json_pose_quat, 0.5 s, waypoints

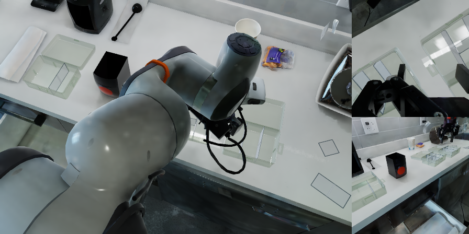R 409 -229 130, -3 4 -100, 69 72 1, 69. Camera -1 -151 962, 45 4 -89, 9 -100 0
{"arm": {"position": [0.409, -0.229, 0.130], "rotation": [0.021, -0.371, -0.928, -0.015], "gripper": 0.069}}

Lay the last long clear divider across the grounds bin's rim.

{"arm": {"position": [0.345, -0.419, 0.114], "rotation": [-0.003, -0.684, -0.729, -0.001], "gripper": 0.068}}
